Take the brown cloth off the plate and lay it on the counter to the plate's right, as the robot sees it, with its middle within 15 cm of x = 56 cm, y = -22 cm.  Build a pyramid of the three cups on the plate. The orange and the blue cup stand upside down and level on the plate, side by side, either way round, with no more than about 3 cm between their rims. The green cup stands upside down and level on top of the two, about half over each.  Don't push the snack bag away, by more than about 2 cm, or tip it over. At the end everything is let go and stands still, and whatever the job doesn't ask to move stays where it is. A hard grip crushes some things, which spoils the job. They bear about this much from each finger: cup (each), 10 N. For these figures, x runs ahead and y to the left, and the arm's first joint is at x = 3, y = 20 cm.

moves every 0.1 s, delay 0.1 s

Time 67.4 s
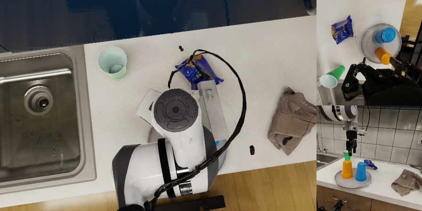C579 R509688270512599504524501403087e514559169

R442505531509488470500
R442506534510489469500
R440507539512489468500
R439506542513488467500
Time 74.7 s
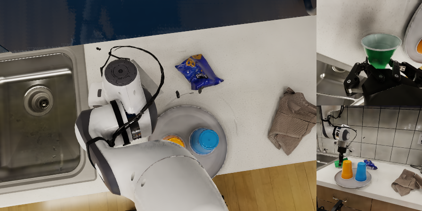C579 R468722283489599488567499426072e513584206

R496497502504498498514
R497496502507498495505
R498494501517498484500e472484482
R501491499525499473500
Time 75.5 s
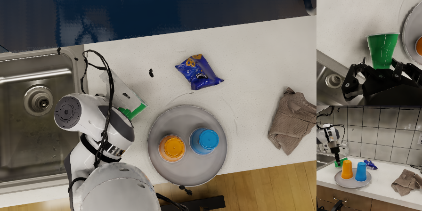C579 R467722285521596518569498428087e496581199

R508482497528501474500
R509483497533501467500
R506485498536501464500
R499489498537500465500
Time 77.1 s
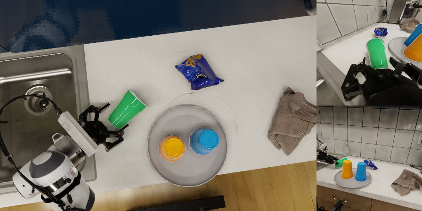C579 R468716284566542562569500427087e463592184

hold
hold
hold
hold
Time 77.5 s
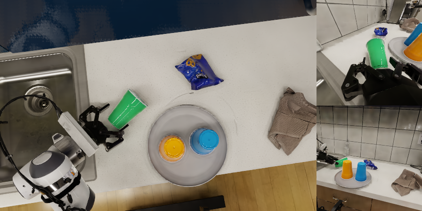C579 R468716284566542562569500427087e463592184

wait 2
R503501500499498500500
R505502501499496500500
R506503500499496500482
R506504499499496501482
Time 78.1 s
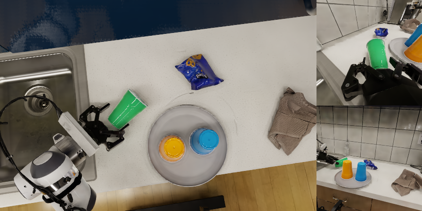C579 R468716285565541564570500428086e464592184

R504504499499497502484
R503503500499498502494
R505502503
R507501506
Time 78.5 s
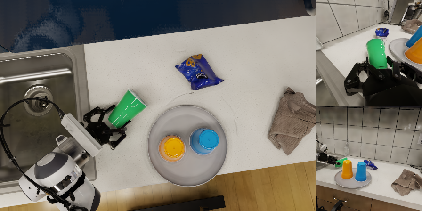C579 R470716285564540565571500430069e464592185

R509501508498499502500
R510501509498499502500
R509502509
R508503508
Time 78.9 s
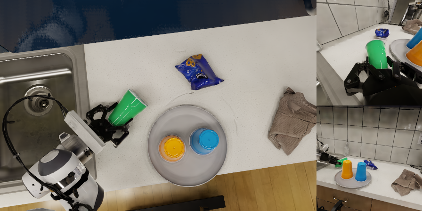C579 R472716287564541565571500430069e465592186

R507505508
R506507508
R506510508
R507513509
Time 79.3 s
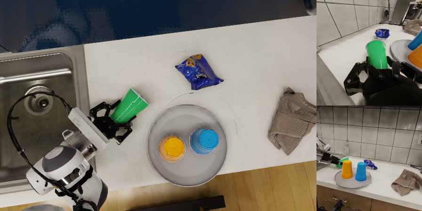C579 R474716289564541565571500430069e466592187

R507515510
R507517510
R506517511
R506516511
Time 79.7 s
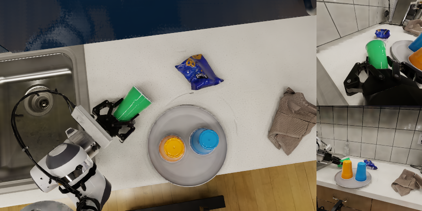C579 R476717290564541565571499430069e466593188

R506512510
R506507510498499502500
R504498508498499502500
R503489507
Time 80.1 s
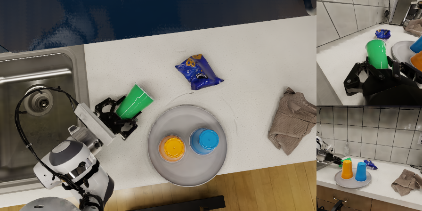C579 R478717292564541565571500430069e466593189

R500479505
R497471503
R498475500498498501500
R500482497497499501500
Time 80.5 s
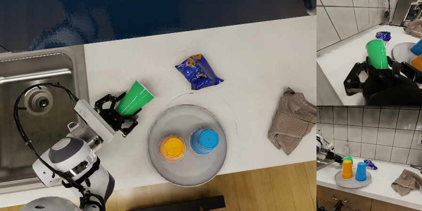C579 R478713295564541565571502430069e468591188

R502490495497499500500
R502495495497499499500
R502497496497498499500
R501497496497498499500
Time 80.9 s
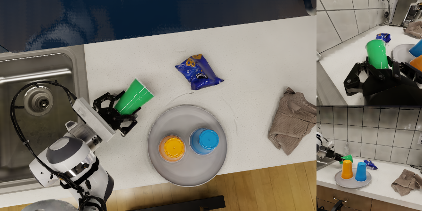C579 R478710294564541565571502429069e469589187

R500497497497499500500
R499497498
R499498498
hold
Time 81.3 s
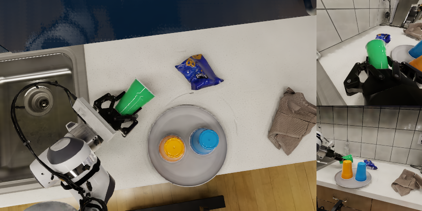C579 R479709294563542565572500430069e469588187

R500502498
R500502499
hold
hold
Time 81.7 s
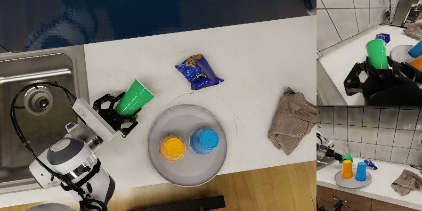C579 R479709293563543565572500430069e469587186

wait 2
R499501502
R499501502
R499494502
R499488502
R499471502498499502500
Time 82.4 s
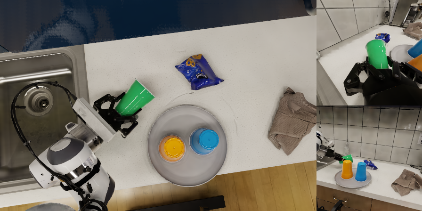C579 R479709293563543564571500430069e470587186

R499456502497500503500
R501444500494500506500
R503439496492500509500
R509440486487502514500
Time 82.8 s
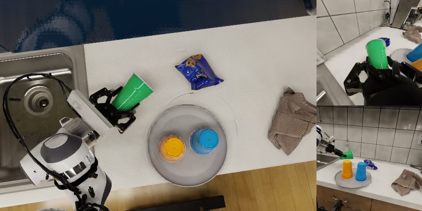C579 R478698296562546563572500430069e475580183

R515443478482504518500
R523451466479507523500
R528456458477510525500
R531464450478512528500
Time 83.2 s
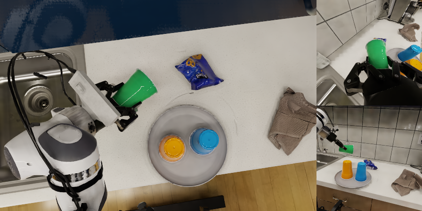C579 R481682292556566550567500425069e490568176

R531470446478513529500
R532476446480515531500
R533479448480516531500
R536483452482518532500
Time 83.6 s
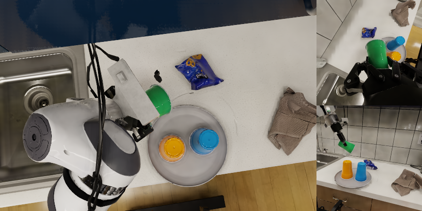C579 R490673279537590524554501416069e507559167

R539486455482520533500
R542488459485522533500
R543490462487524533500
R542491465489524533500
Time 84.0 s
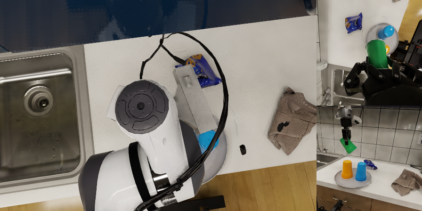C579 R502669269505600504533502406069e519556159

R540491467491524533500
R537492472494524533500
R534492476496523532500
R526494482497519527500e514500488
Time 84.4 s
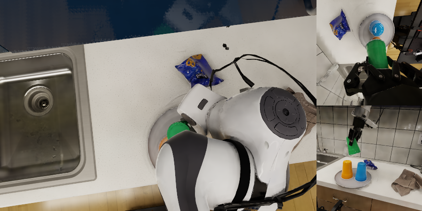C579 R516668262471596500506502400069e527555154

R519496487498515523500e507500495
R510508493498509517500
R505520496498505513500
R502526497498502507500
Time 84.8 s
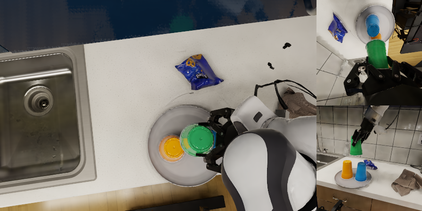C579 R523667260449586508489503401069e531555152

R501528497497500503500
R500520498497499501500
R501512499
R502506499
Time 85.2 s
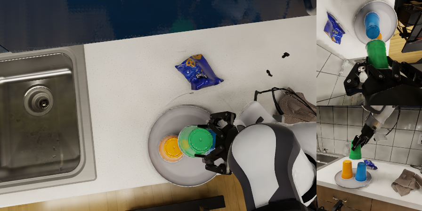C579 R522673259445583508488502401069e528556157

R502502499
hold
hold
hold
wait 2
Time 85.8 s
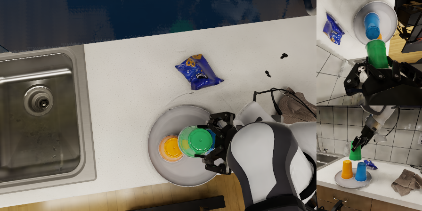C579 R523674259445583508488502401069e528556158

hold
hold
hold
hold
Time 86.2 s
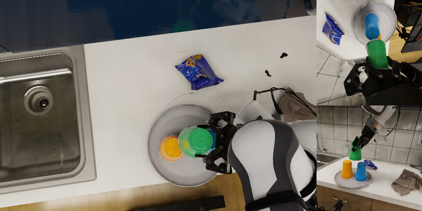C579 R523675259445583507488501401069e527556159

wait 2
R498504499499500498500
R496508498
R495513498
R495517498
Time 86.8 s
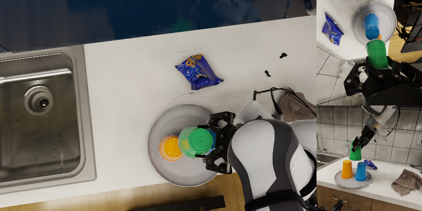C579 R523675259445583506489500401069e527556159

R496517499
R496516500
R496512502
R497509502
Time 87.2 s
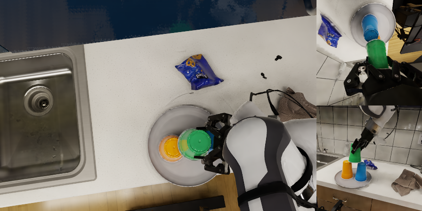C579 R523679258445584504489498401069e525557162

R497506503503501498500
R497505503503501498500
R496504503503501499500
R496505502
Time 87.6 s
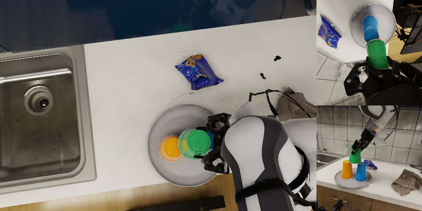C579 R523680259446584504489498401069e525557163

R496503501502500500518
R497502500501500500518
R498500501501500500516
R498500501501500500507
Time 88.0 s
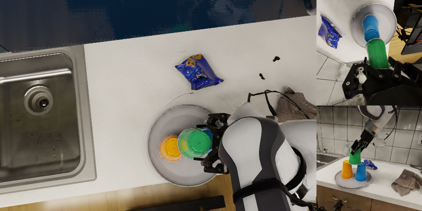C579 R522680259446584505489499401084e525557163

R502492500
R505484500
R515465499
R524448497
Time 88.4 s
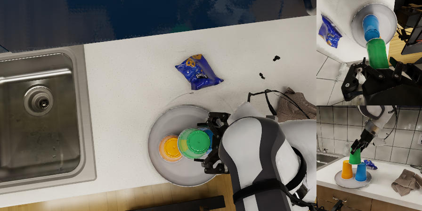C579 R523680259447584505489500401087e525557162

R531434494
R534426491
R533432490
R530440489
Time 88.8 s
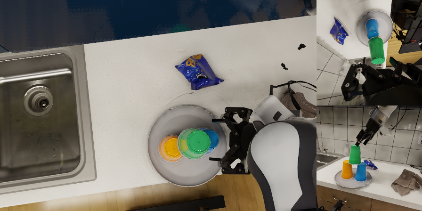C579 R531664260447584507490502401087e530556154

R523457490
R517470491497501499500
R510483492496501499500
R506491493496501499500
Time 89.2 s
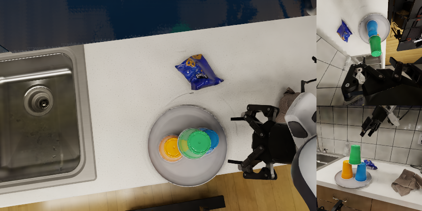C579 R537651259446584508489503401087e534556147

R505495493496501499500
R505496493496501499500
R505496493496501499500
R505496493496501499500
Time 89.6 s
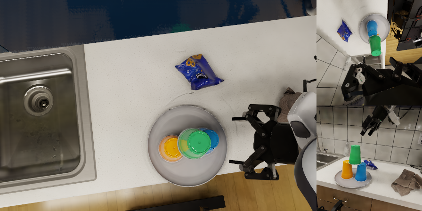C579 R537650259446584508489503401087e534556147

R504495495497501499500
R503496497
R501497498
R500498499
